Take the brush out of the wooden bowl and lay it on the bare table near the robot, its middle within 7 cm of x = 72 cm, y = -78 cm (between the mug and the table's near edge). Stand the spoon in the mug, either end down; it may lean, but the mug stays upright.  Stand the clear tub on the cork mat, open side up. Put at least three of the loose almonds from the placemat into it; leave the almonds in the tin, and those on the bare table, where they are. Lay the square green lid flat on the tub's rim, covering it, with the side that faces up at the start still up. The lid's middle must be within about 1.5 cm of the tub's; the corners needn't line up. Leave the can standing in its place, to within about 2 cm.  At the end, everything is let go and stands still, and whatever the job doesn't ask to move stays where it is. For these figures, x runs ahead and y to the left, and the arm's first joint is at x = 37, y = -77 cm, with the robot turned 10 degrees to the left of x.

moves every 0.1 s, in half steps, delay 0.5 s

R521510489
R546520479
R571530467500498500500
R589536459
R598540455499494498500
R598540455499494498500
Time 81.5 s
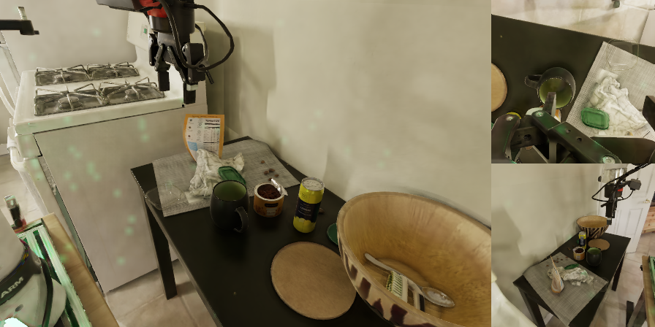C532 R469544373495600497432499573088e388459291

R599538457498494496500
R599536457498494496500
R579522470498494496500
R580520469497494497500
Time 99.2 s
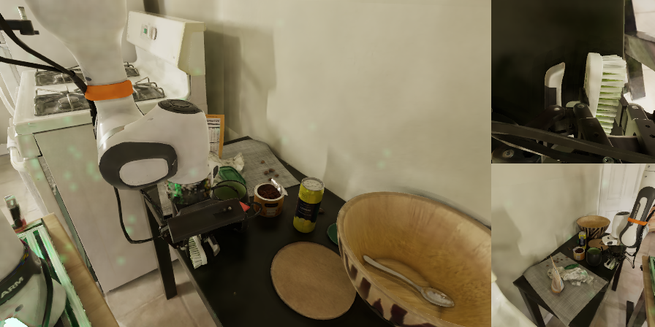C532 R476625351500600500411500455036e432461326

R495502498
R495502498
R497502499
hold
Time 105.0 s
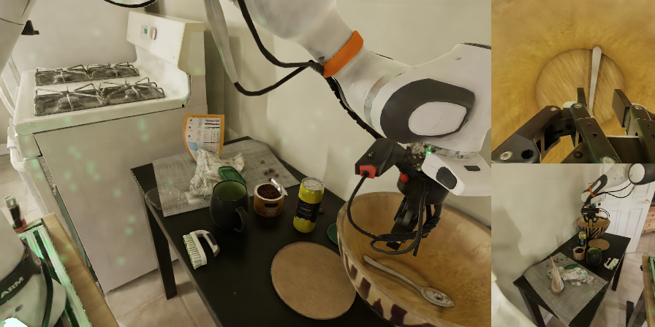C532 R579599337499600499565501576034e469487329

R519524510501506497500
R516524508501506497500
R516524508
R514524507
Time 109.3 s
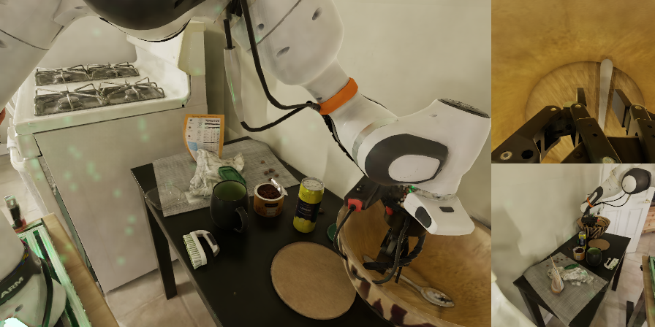C532 R579618337498600499567503574034e474497332

R521514504504496494500
R519514505505496496500
R517514504503496497500
R515510500
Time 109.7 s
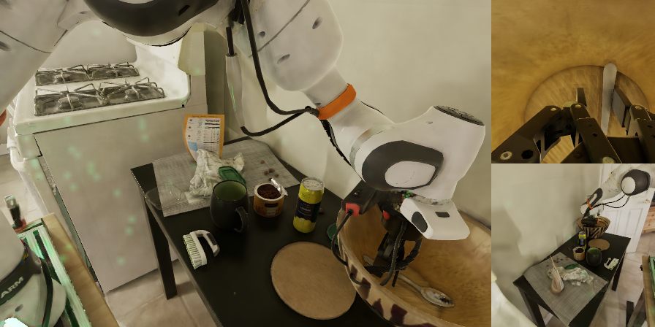C532 R578621337497600498567503574034e475498332

R513506501
R509502501
R505500502
hold
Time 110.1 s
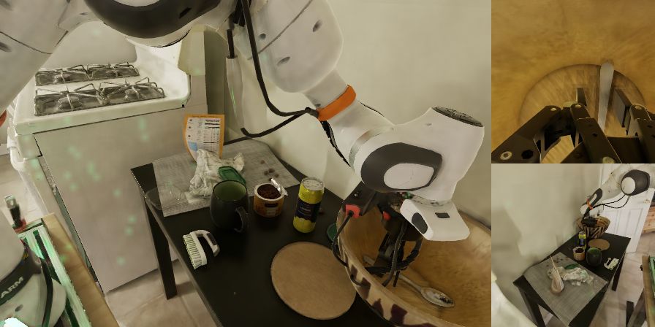C532 R579622338499600499566501575034e475498332

hold
hold
R496498500
R496498500
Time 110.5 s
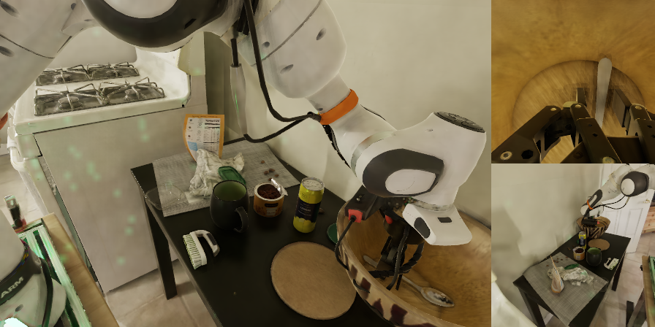C532 R581623337500600500566500575034e476500331

R496498500
R496498500
R496498500
R496498500
R496498500
R496498500
R496498500
R496498500
R496498500
hold
R497498499500500500466
R497498499500500500466
R497498499500500500469
R497498499500500500480
R497498499500500500490
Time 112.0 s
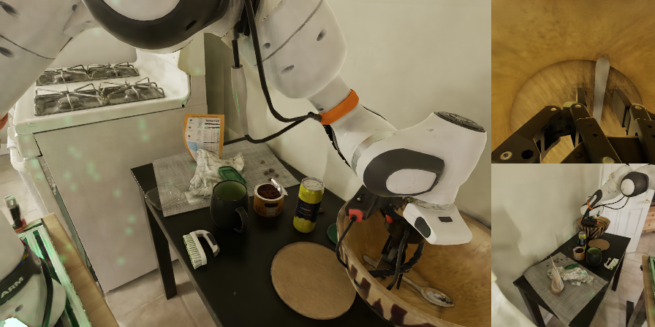C532 R581623338500600500566500575034e476500331

R497498499500500500491
R497498499500500500491
hold
hold
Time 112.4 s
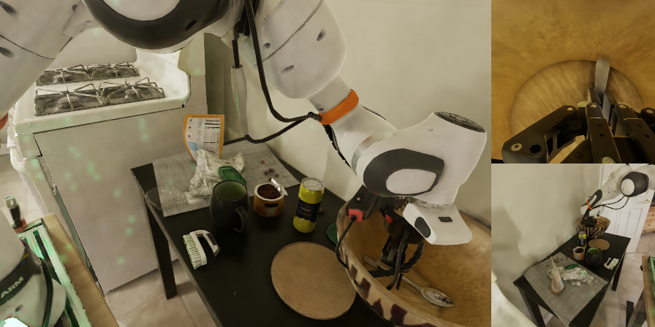C532 R581623338500600500566500575010e476500331

hold
hold
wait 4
R502476499
R502452499
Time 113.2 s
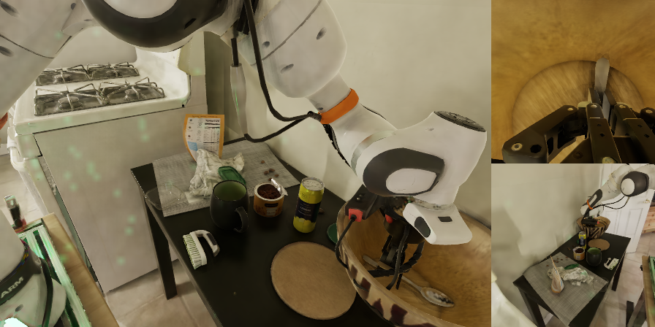C532 R581622338500600500566500575010e476499331

R496408502501502502491
R491374504503502501491
R476354510509504505491
R461346516514508507491
R446350522520510511491
R440356527525514514491
R435362531528516515491
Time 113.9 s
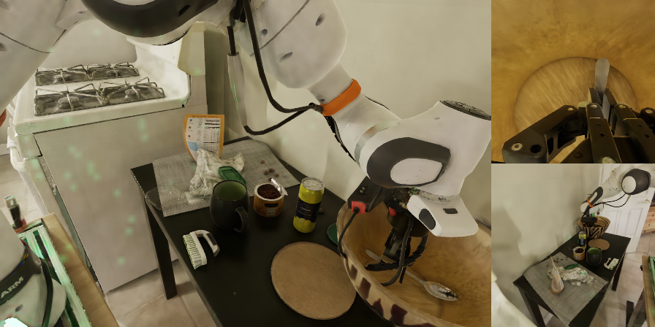C532 R581614338500600501566499575010e473495330

R433366532530518516491
R422376543533518517491
R413386551536520520491
R410414554534518521491
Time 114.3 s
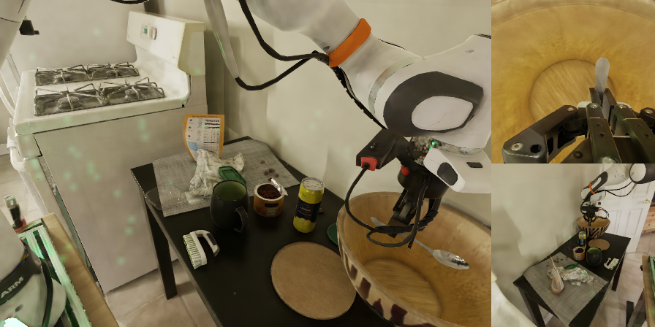C532 R576590342495599509567496574010e466484327

R412438553532518519491
R415458550529518518491
R439476536521514513491
R437486536521514513491
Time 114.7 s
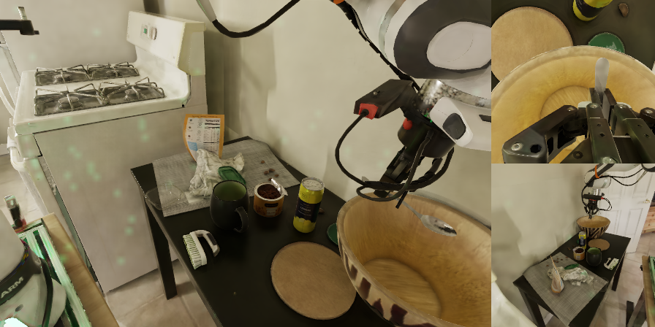C532 R565571348488596525572491569010e457474323

R434492540521516515491
R425494548525516518491
R443494534519514514491
R441494535517514515491
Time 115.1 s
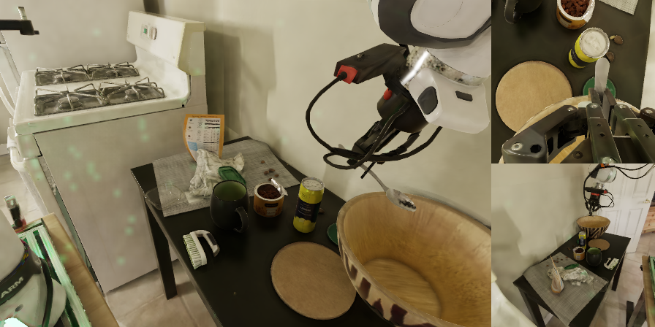C532 R552563355481590539576488563010e450468320

R438496538519514514491
R428498547522514517491
R445498535516512513491
R443498534516512513491
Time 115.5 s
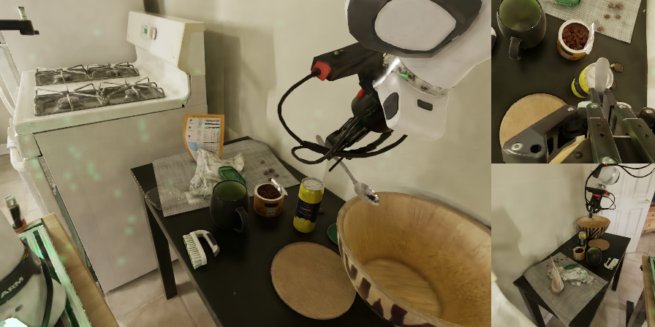C532 R542563361477584549580488559010e445465318

R440496538519512514491
R432498545522514517491
R449496534518510512491
R446498533518510512491
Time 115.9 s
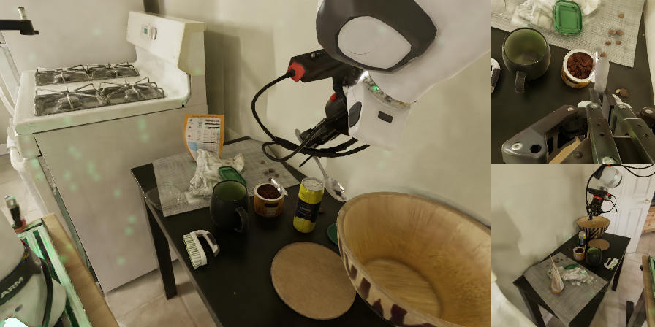C532 R531564367473578557583489555010e440463317

R442496537520508511491
R432498545523510514491
R450498536517508510491
R446498537518508512491
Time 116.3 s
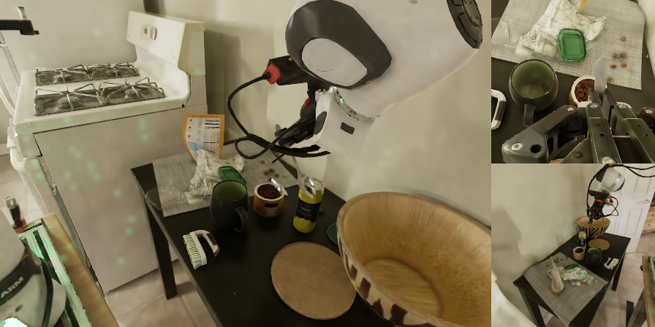C532 R521564373469570565586491550010e436461316

R443496541519508514491
R435498546521508515491
R451498538515506511491
R455498533515506511491
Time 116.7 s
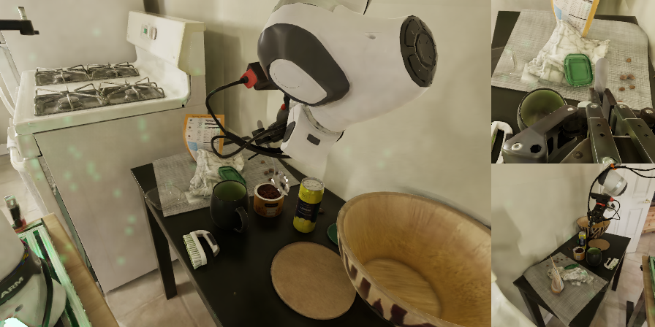C532 R511565379467561572588493547010e433460315

R461496531515506509491
R465494531515506509491
R470496527512506508491
R478496524511506506491
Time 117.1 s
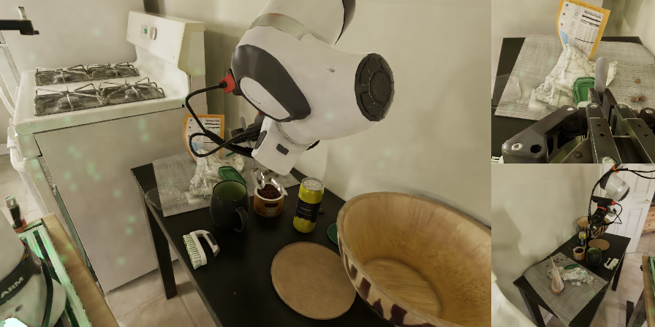C532 R501566385464552577589496545010e431459315

R487494521509506505491
R492494516508506503491
R495494515506504504491
R496494517506504504491
